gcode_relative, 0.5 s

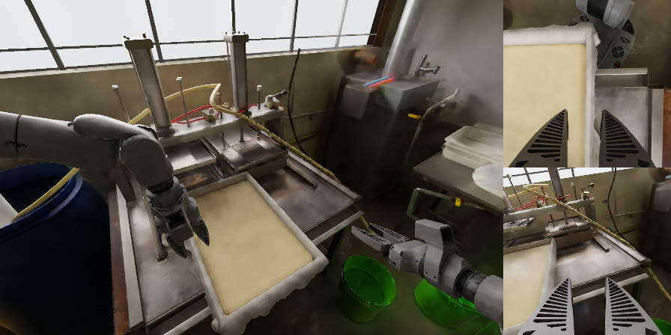R 443 -322 192, 85 30 -44, 27 -95 -14, 59. L 390 187 184, 1 -13 -99, -49 86 -12, 59. Base. Camera 53 25 712, 81 0 -59, 0 -100 0

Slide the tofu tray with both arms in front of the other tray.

T1 G91 G1 X111.9 Y149.4 Z-40.1 A-0.4 B4.1 C8.6 S60.3
T2 G91 G1 X0.0 Y0.0 Z0.0 A0.0 B0.0 C0.0 S59.9
